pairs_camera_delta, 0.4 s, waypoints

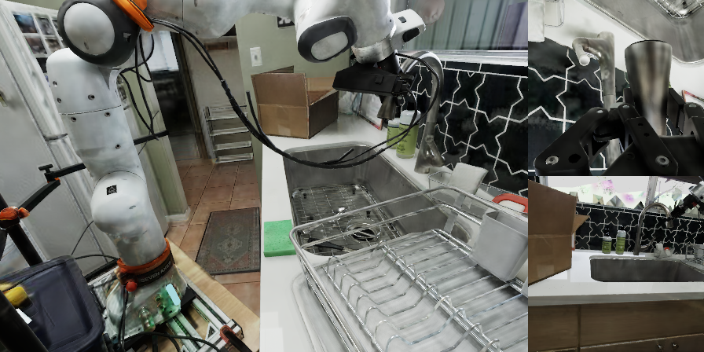R 332 -201 678, 54 43 72, -65 -33 68, 35. Camera 683, -11 -89 -44

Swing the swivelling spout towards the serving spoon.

position x=+5 y=+4 z=-9 rotation rx=-0.8 ry=-2.5 rz=-1.1 grip=-35
